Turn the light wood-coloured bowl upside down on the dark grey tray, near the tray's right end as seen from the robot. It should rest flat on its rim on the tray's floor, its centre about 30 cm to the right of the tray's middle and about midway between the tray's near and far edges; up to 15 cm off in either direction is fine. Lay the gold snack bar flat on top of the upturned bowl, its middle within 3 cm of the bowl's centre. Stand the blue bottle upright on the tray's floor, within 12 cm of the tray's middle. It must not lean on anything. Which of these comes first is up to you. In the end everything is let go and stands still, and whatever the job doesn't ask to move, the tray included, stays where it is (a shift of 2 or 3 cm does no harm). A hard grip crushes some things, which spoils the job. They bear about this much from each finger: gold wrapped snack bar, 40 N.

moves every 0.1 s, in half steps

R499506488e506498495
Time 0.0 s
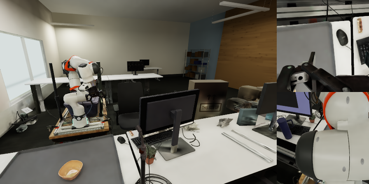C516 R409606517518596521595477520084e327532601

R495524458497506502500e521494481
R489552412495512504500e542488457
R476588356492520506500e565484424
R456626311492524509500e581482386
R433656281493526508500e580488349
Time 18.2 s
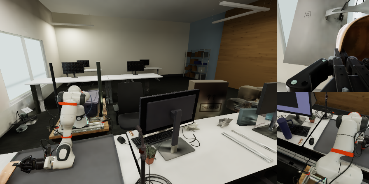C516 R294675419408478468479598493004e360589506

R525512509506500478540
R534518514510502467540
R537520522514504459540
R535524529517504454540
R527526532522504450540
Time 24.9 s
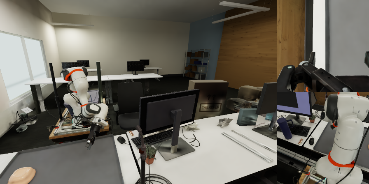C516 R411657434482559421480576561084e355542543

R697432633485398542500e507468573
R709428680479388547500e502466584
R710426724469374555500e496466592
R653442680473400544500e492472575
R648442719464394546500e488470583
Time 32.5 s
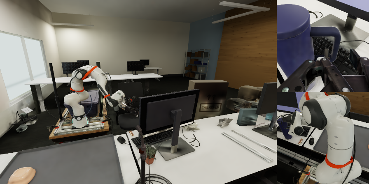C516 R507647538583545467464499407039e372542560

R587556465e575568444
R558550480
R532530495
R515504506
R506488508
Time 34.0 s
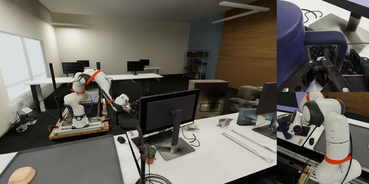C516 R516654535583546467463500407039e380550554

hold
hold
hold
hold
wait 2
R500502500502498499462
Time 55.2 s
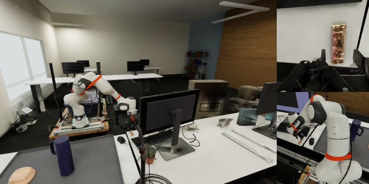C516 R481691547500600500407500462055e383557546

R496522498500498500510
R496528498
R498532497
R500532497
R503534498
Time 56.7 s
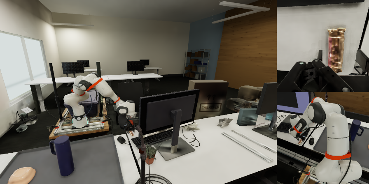C516 R478699546500600500408500461060e385561543

R512538503
R512536503
R512538503
R514538502
R514536499
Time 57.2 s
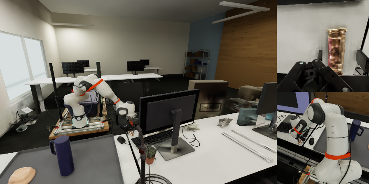C516 R478702546500600500408500461060e386562543

R514536499
R517538499
R517536499
R517540499
R516546500
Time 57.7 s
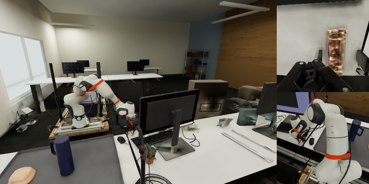C516 R478703546500600500408500461060e387562543

R500500500
hold
hold
hold
R500496500500500500460
R500492500500500500460
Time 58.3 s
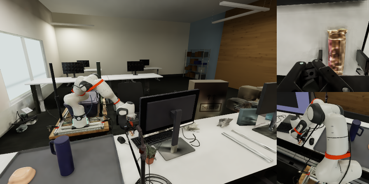C516 R478703546501600500408500461052e387562543

R500492500500500500460
R495494504501500502468
R494498505501500502482
R492500506501500502485
R491500505501500502485
R491500505501500502485
R486452501
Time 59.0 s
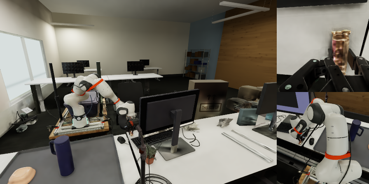C516 R479701545501600499408501461028e385560544

R479406499
R449376484
R419360472
R395386463499506506490
R385416463499514506490
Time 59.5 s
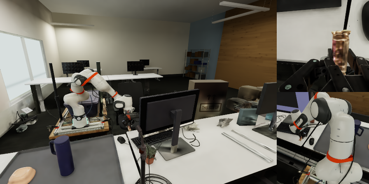C516 R474684542502600500407502463028e375550546

R386442467501520504490
R416466480500514503490
R423474479501516502490
R427476478502520499490
R421474473503524498490
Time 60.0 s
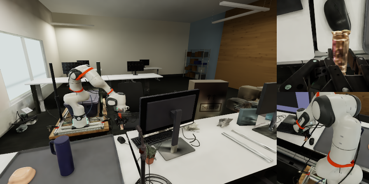C516 R455677536499600500402499478028e363540555

R438474475500518497490
R433474473499518496490
R431476473499520496490
R423478469499524496490
R438480472498518497490
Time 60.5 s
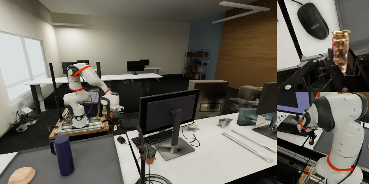C516 R441675531499600501400499494028e356535562

R435478469498518497490
R433478469498520497490
R425480465496522495490
R440480468496518495490
R437480465496518495490
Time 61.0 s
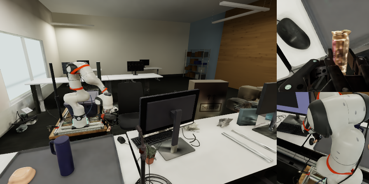C516 R428674526498600501400498508028e351532570

R435478465496520495490
R426478461498522494490
R444480467496516495490
R440480466496518495490
R439480467496520495490
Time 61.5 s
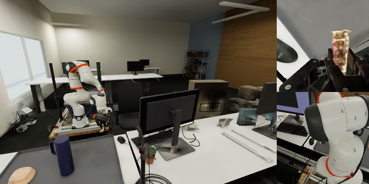C516 R415673520498600501403498523028e347531577

R428480463499524496490
R444480467498518494490
R440478466498518494490
R439478467498520494490
R429478461498522497490
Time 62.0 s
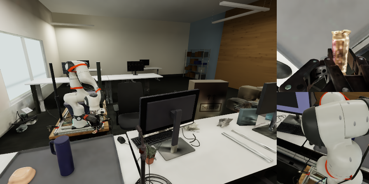C516 R401673515499600501408498539028e344530582

R445480469498516497490
R443480469499518496490
R439478467499520496490
R428478463499524496490
R444478470499518496490
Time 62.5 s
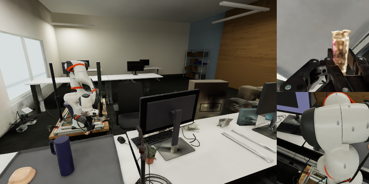C516 R386672508498600500416499555028e341530585

R441478470499518496490
R438478470499520496490
R427478465499522496490
R442480472500518497490
R440480468500518497490
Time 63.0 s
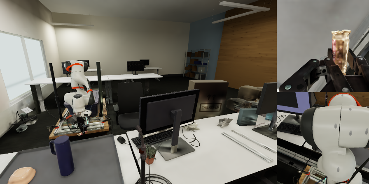C516 R373671503499600500426500567028e340530587

R436480464500518497490
R424478458499522498490
R437480465500516500490
R436480461500516500490
R434480458500518500490
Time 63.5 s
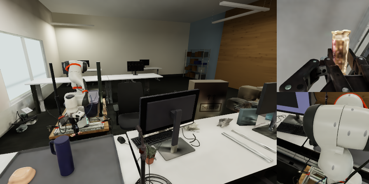C516 R360671497500600500437500577028e339530586

R427480448500522500490
R441480454500518500490
R443482446500520500490
R444484437503522500490
R435488429503526500490
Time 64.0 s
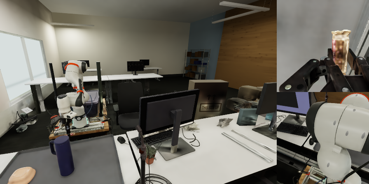C516 R347669491500600498449502586028e338530584

R451492437504520499490
R449500431504522499490
R447504425506524498490
R439504416506528498490
R452504426506522498490
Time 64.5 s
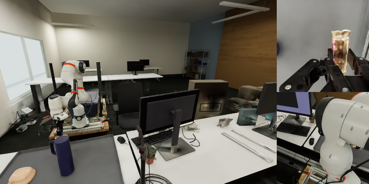C516 R336667482500600497463503593028e337530577

R450506420507522499490
R449508415507524499490
R443508407506526501490
R453508420506520501490
R452510416506522501490
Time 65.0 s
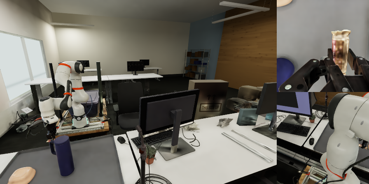C516 R327667471500600498478502597028e334531567

R453512410506524501490
R448510401504528499490
R458510416504520499490
R455514410507522499490
R455516406507524499490
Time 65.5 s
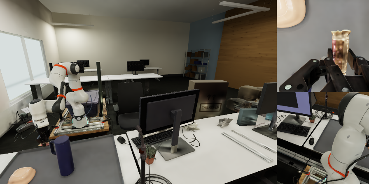C516 R319668459501600498493502600028e330533556

R453516394506528501490
R461516411506520501490
R459520408506520501490
R457524406506522501490
R452524396506524501490
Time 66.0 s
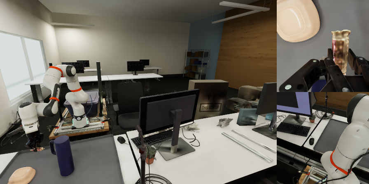C516 R313669446501600498509502600028e327537546

R459522412506518501490
R459528408504512502490
R457534406505506503490
R456536405505502503490
R462534416507500502490
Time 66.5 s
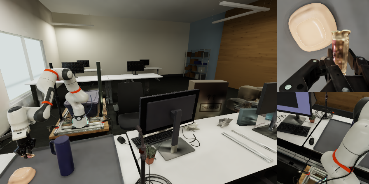C516 R307671433501600498516502599028e324544535

R466544427
R473548440
R476550450
R480546458
R480540462
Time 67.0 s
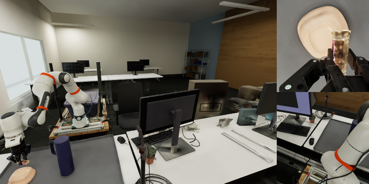C516 R304677426501600499517501599028e321550527

R483534465
R483530468
R484528470
R484530470
R484530470
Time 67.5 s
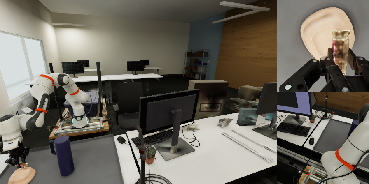C516 R303680423501600499517500599028e321553524

R485526474
R487522477
R488518479
R488516481
R489514483
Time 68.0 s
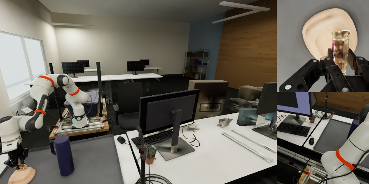C516 R302682422501600500517500599028e320554523

R490514485
R496510488
R498506491
hold
R503496500
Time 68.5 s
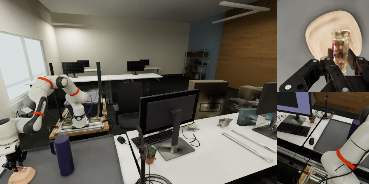C516 R300684419500600501516499599028e319557520

R502494503
R504494505
R502496506
R502496506
R502496506
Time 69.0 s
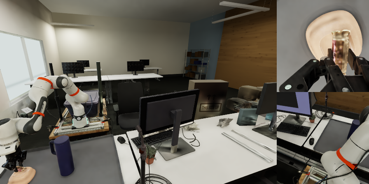C516 R301684419500600501515499599028e320557520

R502496506
R502496506
R502496506
R502496506
R502496506
R502496506
R502498506
R502498506
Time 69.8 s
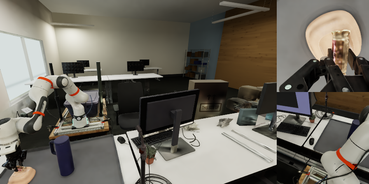C516 R301683420500600501515499599028e320557521

R501500504
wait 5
R501506494
R499512493
R501518492
R500524490
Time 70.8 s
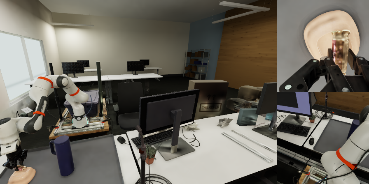C516 R301683421500600501515499599028e320556521

R500528487
R500532484
R500536480
R500538480
R498538478
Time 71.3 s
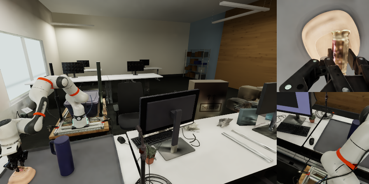C516 R301686421500600502515498599028e320557520

R498534478
R498534478
R498534478
R498532478
R498534478
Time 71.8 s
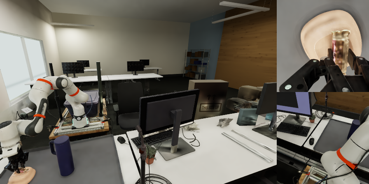C516 R301689421500600502515498599028e320559519

R497534477
R497532477
R497534477
R497536477
R497536477
R500500500500500500490
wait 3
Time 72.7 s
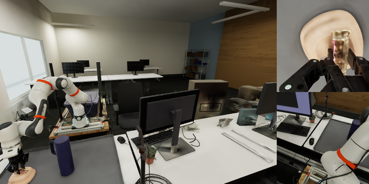C516 R301691421500600502515498599028e319559518

R500500500500500500533
R500500500500500500533
R500500500500500500533
R500500500500500500523
R500500500500500500511
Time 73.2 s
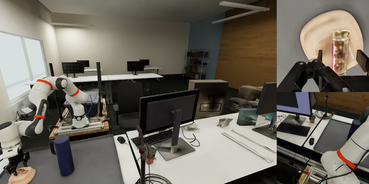C516 R301691421500600502515498599060e319559519

hold
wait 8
R500470500
R500440500
R501412502
R501396502
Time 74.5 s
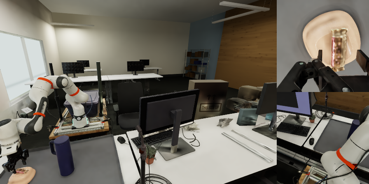C516 R301684421500600501515499599061e320556521

R502390503
R502394503
R502430503
R503464500
R502494499
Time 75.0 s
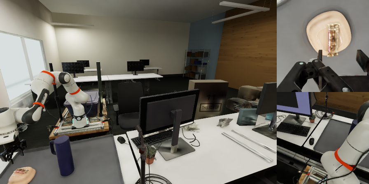C516 R301667421499600501515499599061e322550528

R503510498
R503512498
R502510496
R502508493
R501508492
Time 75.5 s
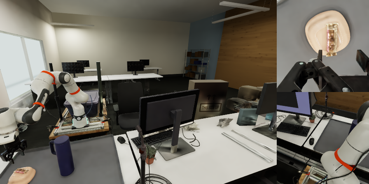C516 R301667422500600502515498599061e322549528

R499506493
R499504493
R498502491
R498500491
R498498491
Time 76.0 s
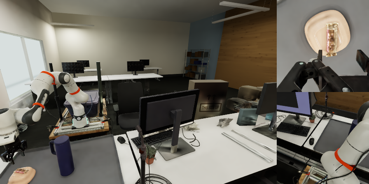C516 R301668422500600502515498599061e322550527

R499498493
R499500496
hold
hold
hold
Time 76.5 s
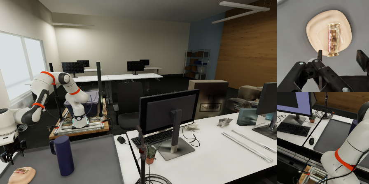C516 R301668421500600502515498599061e321550527

hold
hold
hold
hold
hold
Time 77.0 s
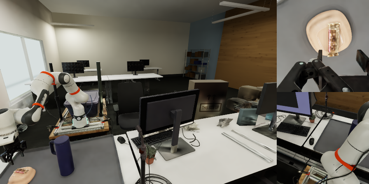C516 R301668421500600502515498599061e321550527

hold
hold
hold
hold
hold
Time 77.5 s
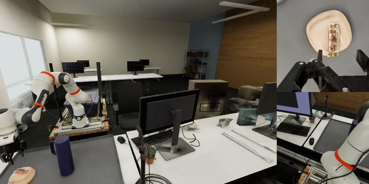C516 R301668421500600502515498599061e321550527

done
